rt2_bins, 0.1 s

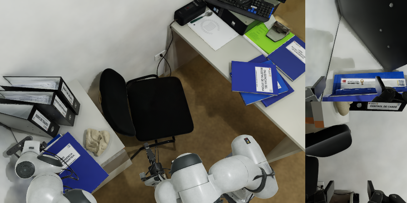R 389 -42 33, 97 -25 -2, 2 0 100, 64. L 714 452 80, 53 6 -85, 8 -100 -2, 89. Camera 137 105 1358, 31 -23 -92, -60 -80 0

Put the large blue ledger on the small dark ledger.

0 126 138 128 128 128 136 72 128 127 137 128 130 129 1
